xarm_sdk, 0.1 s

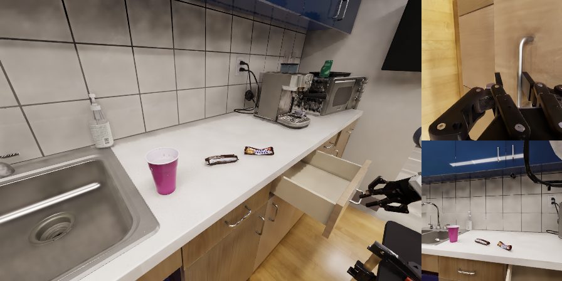R 252 -414 68, 65 14 -75, 76 -4 65, 31. Camera 302 370 541, 66 -62 -42, -68 -74 2
arm.set_servo_cartesian([251.8, -413.7, 67.9, 139.2, -7.6, 93.7])
arm.set_gripper_position(304)

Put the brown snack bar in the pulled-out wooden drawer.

arm.set_servo_cartesian([246.8, -408.8, 72.1, 139.8, -7.7, 93.7])
arm.set_gripper_position(297)
